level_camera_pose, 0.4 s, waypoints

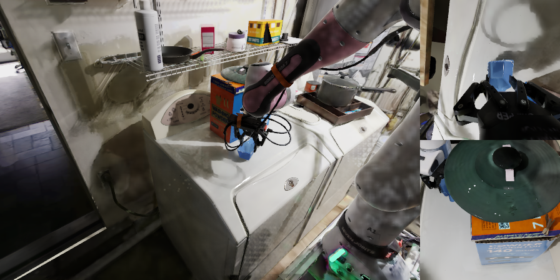R 173 525 692, 1 100 -2, -85 2 52, 59. Camera 564, 1 58 82, 100 -2 0
R543631423501600498415502552059

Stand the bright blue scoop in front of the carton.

R542632423500600500415500552019
